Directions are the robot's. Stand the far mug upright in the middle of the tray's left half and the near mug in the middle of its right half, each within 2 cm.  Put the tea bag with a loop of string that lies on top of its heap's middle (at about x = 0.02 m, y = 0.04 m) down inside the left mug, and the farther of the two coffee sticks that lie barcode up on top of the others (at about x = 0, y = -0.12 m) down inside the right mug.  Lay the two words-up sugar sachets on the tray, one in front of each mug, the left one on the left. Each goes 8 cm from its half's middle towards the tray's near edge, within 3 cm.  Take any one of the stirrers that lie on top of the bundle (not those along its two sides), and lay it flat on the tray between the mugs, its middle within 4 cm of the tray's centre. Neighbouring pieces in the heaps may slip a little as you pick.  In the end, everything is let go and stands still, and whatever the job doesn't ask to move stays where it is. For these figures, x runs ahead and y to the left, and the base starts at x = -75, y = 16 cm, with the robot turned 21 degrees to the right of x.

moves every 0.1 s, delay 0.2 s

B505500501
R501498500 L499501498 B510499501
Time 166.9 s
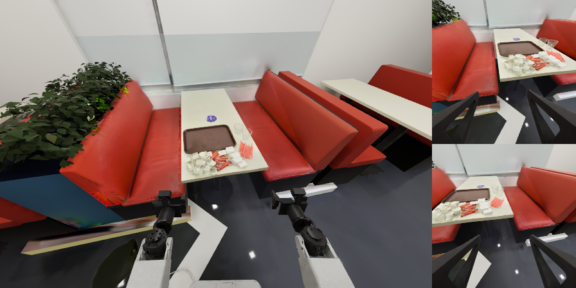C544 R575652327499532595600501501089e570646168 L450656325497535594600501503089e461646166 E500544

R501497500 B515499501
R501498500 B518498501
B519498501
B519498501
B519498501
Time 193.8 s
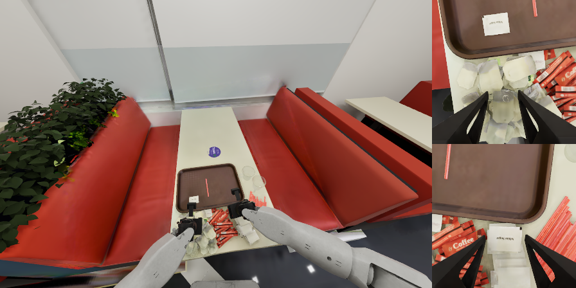C543 R528701331488591540596501528071e622632248 L471699309500593537600499503054e411637199 E500544

R500498501500500500488 L497498502500500501488
R500498500500500500494 L501499500500500500492
R500496500500500499494e503494506 L502496499500500499492
R500493499500500499494e504493507 L501493500500500500492e492494506
R501484502500500500504 L501486500e496496502
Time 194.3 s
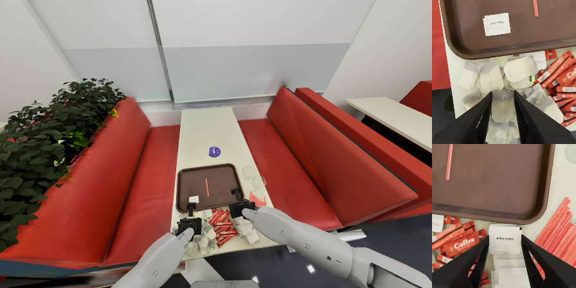C543 R528701331487591540596501529056e622632249 L470699309499593537600500503039e410636200 E500544

R502478502 L500479501
R501476502 L501475501e537515473
R500477501 L510481491
R500483500 L514489488498501497490
R500487500 L510491493e515503489
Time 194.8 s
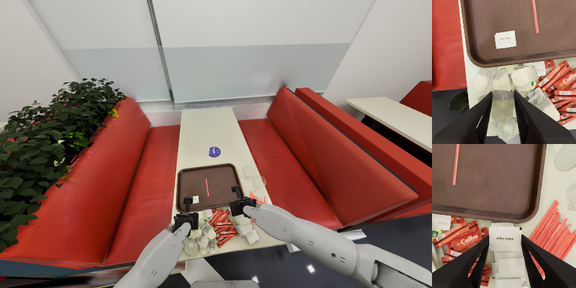C543 R528693331488591540596500528056e624630251 L468690311497592538600502503039e417639196 E500544

R501493500e505492507 L502494499
R501496500e505493506 L500495500
R502496502 L501498499
R501496503 L501498499
L501498500
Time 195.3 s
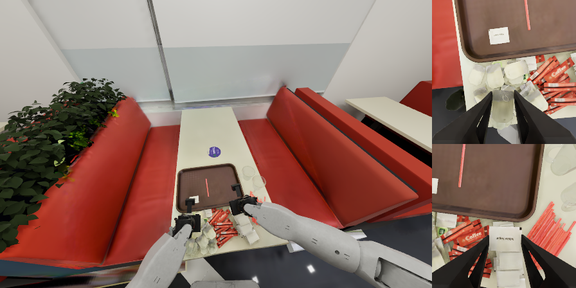C543 R528690331488591540596500529056e625628253 L470688309499593538600500503039e424642191 E500544

L502498499
L501498499
L501498499
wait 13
R498500503 L499495501501500500490
R496501507500501500500 L499492501502500500490
R490504516500502500500 L497489503506501500490
R485506524500503500500 L495488504509501500490e468484501
R480506529501504501500e475503522 L491491504511501500490e462480500
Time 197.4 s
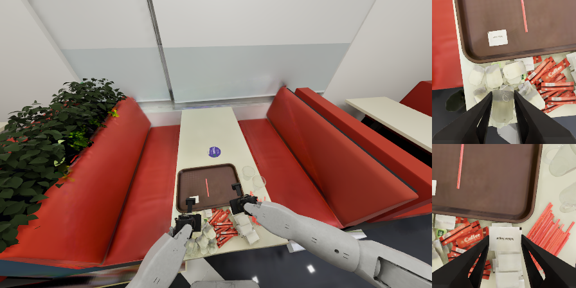C543 R528691333489591540596499528056e624628254 L471686310500592540600499503039e422641191 E500544

R479505531501504501500e473502523 L489492505513501501490
R481505533501504501500 L488491507514501501490
R480506532500504501500 L493494503512502500490
R481510527500503501500 L494494502512502500490
R483513523501502501500 L491493504513501501490
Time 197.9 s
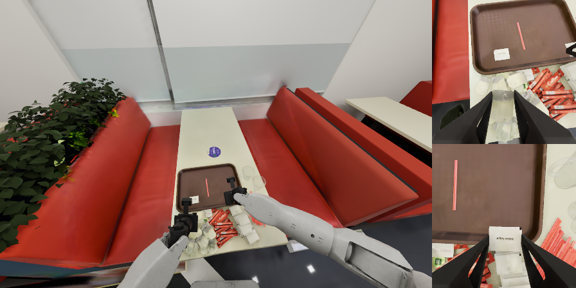C543 R520696347492591541598499520056e612631262 L468682313501580560600498500039e409634189 E500544

R489518514 L491493504513501500490e493490486
R494523507 L493494504512501500490e496492485
R496520501 L493496502512501499490
R498514500 L495495503512501499490
R497505500500500500518 L491494504512501501490
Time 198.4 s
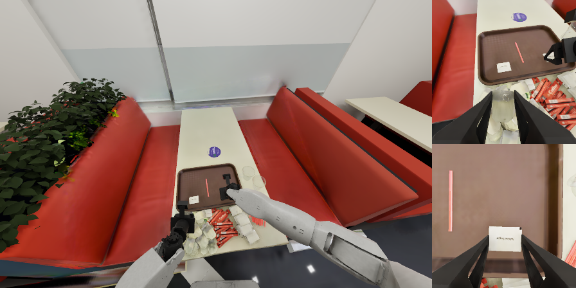C543 R516704354492591542598500518056e604632266 L465678316502565576600499498039e404629185 E500544

R497500500500500500518 L491495504512501500490
R497499500500500500513 L493495504512502500490
R497499500 L493496502511502500490
R497492499 L494498501508501500490
R497486499 L496498501505500500490e501498495
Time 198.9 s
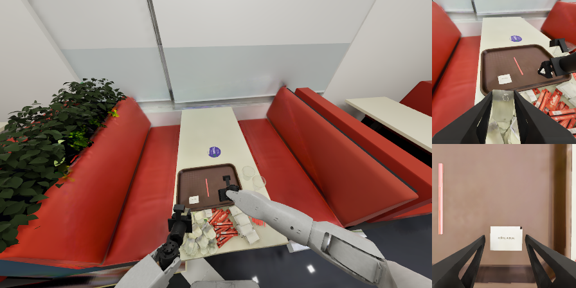C543 R516707354493591542598500517072e603632266 L462674319505545589600499495039e400626182 E500544

R499473500 L498499501
R499464500
R501471501
R506474504500500500496
R509469506499500501500
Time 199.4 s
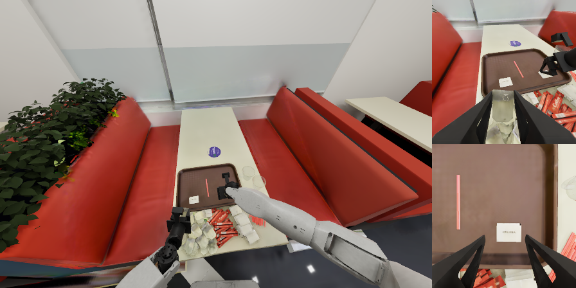C543 R515697354492591542599501517072e604631267 L461674319505541591600500494039e400625181 E500544

R519474513499500502493
R528476526501500502495
R533484529502501502493
R532492522500500503495
R532495520499500503493e521480508
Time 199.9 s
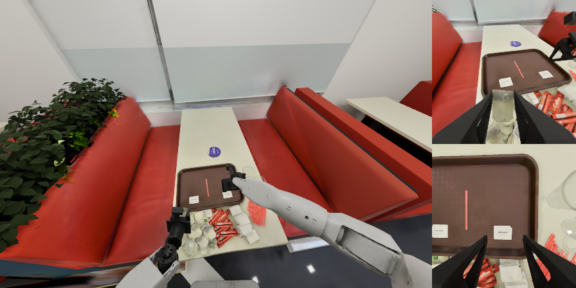C543 R520686359488590541598505517063e612625271 L461674319505541591600500495039e400625181 E500544

R532495521499500502495e521478509
R533491526500501502493
R533487529500501503500
R532490525500500503493
R532493522500500503495
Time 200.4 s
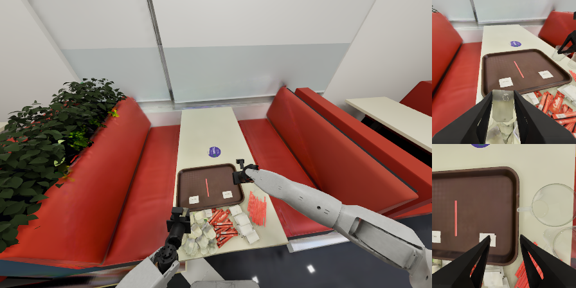C543 R533684369482590539598512517052e621618274 L461674319505541591600500495039e400625181 E500544

R532494522499500503493e515480507
R533494522499500503500e514479509
R534489526500501503493
R532488525500501503495
R521493515
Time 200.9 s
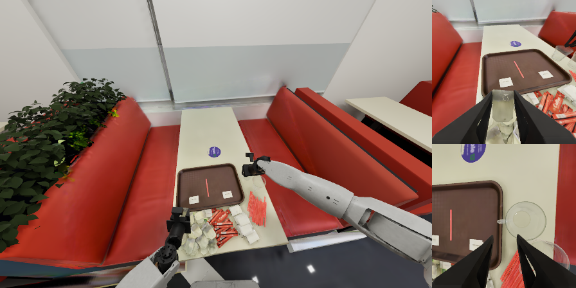C543 R546682379475589538596519518041e626611277 L461674319505541591600500495039e400625181 E500544

R517496512500500501500
R516498512e505486508
R516497511499500502500e506484509
R513494511
R513495512
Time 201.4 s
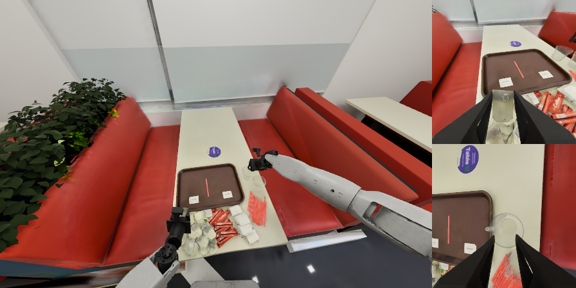C543 R555681386472589537596523518037e629607279 L461674319505541591600500495039e400625181 E500544

R508502507
R506506504
R504506503e501491506
R501504502e502489507
R501500504
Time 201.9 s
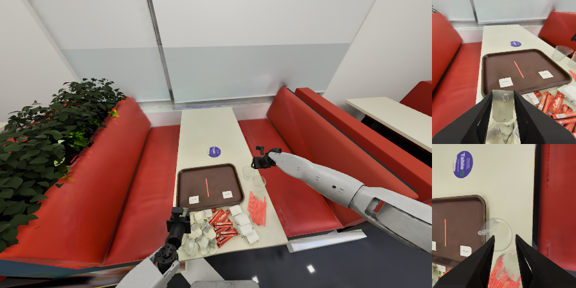C543 R561681390472588538596523516037e630604281 L461674319505541591600500495039e400625181 E500544

R501498507
R501502504
R500503500
R498501500
R498500500e500495503
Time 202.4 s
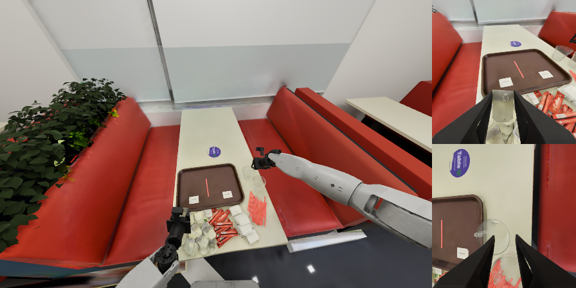C543 R561683391472588538596524516037e630602282 L461674319505541591600500495039e400625181 E500544

Re501495503
hold
R500495503
R500497501
hold
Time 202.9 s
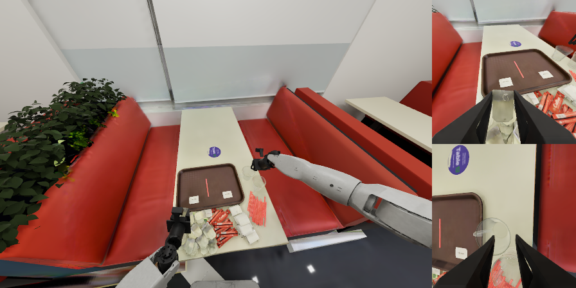C543 R561684391472588538596523517037e630602283 L461674319505541591600500495039e400625181 E500544

hold
hold
hold
hold
hold
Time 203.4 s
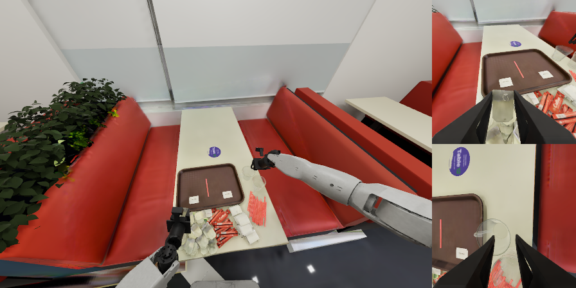C543 R561684391472588538596523517037e630602283 L461674319505541591600500495039e400625181 E500544

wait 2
R499502500500500501500
R498505500
R499512500
R496517499499500501500
R496520498
R497522497
R498517497
